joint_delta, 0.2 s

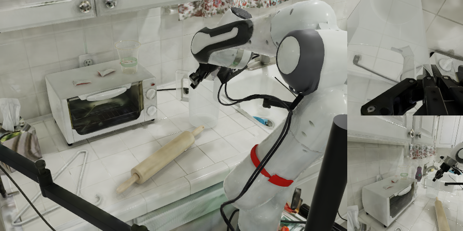R joints -1 -27 -29 -146 7 147 -42, 463 -224 197, 50 2 -87, -12 99 -4, 5. Camera -347 642 823, 61 -58 -54, -69 -73 0

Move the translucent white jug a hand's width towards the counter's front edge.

R500500500499500502500495
